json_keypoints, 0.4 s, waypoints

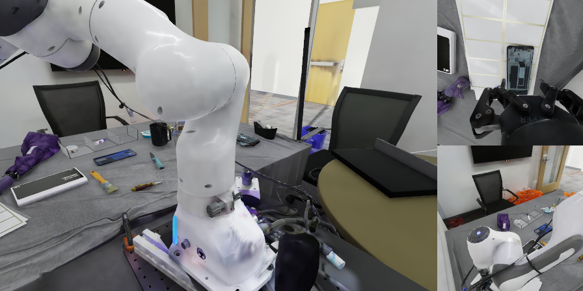R 514 554 51, 0 1 -100, -43 90 1, 88. Camera -315 224 433, 72 -58 -38, -63 -78 0
{"arm": {"points": [514.2, 552.8, 170.9, 537.4, 505.5, 50.3, 491.2, 603.1, 51.4]}}

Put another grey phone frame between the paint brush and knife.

{"arm": {"points": [503.7, 393.1, 202.6, 501.8, 339.2, 82.5, 504.2, 447.2, 82.6]}}
